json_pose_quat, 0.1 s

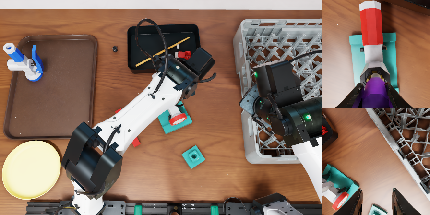R 275 -196 253, 47 -5 -88, -53 -82 -23, 28. L 347 18 149, 33 11 -94, 36 -93 2, 20. Camera 29 38 898, 34 1 -94, 1 -100 0
{"right": {"position": [0.275, -0.196, 0.253], "rotation": [0.050, -0.923, 0.299, -0.239], "gripper": 0.028}, "left": {"position": [0.347, 0.018, 0.149], "rotation": [0.024, -0.968, -0.180, -0.174], "gripper": 0.020}}

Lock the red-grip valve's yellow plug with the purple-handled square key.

{"right": {"position": [0.275, -0.195, 0.252], "rotation": [0.050, -0.923, 0.299, -0.238]}, "left": {"position": [0.346, 0.019, 0.146], "rotation": [0.012, -0.983, -0.065, -0.174], "gripper": 0.008}}
